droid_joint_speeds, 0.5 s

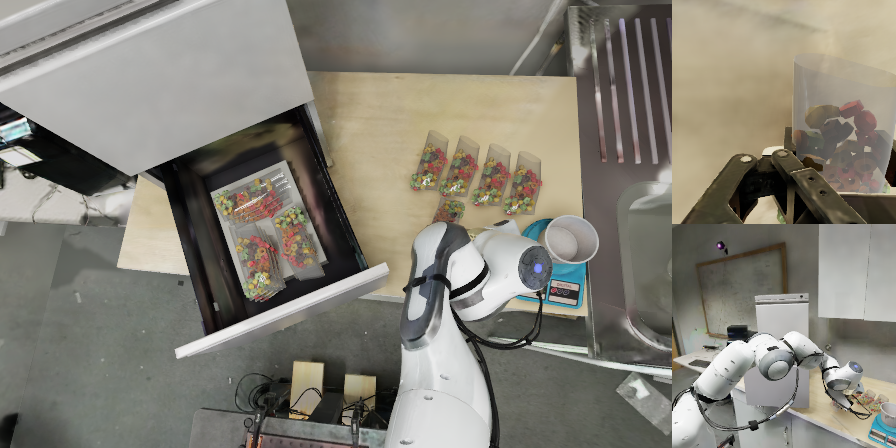R joints -49 44 16 -91 20 139 -32, 635 -356 41, 34 27 -90, 29 88 38, 60. Camera 438 -208 952, 24 12 -96, 3 -99 -11

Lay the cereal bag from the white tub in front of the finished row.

[0.01, 0.02, 0.00, -0.01, 0.01, 0.04, 0.00, 0.32]
